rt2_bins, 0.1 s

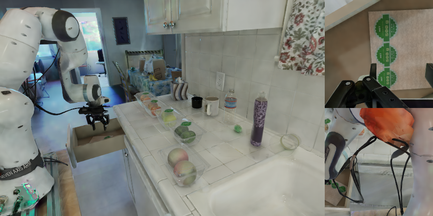R 333 406 -61, -2 1 -100, -83 56 3, 67. Camera 166 -698 489, 46 80 -38, 85 -52 -6

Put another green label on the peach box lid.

0 128 128 119 129 127 128 60
